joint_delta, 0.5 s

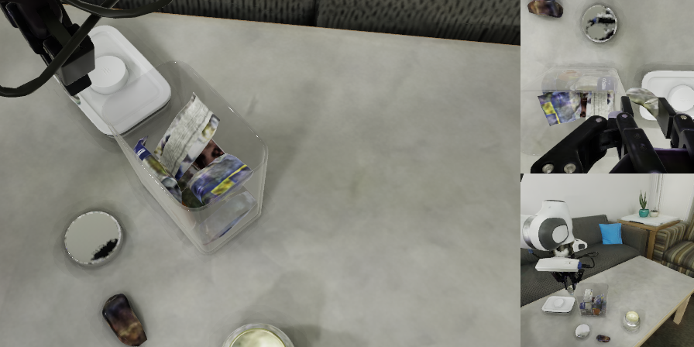R joints -1 49 7 -120 -24 169 -11, 523 95 209, -1 1 -100, -61 79 1, 30. Camera 681 -205 579, 2 45 -89, 100 -5 -1

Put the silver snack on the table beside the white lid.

R589441450374495577567471
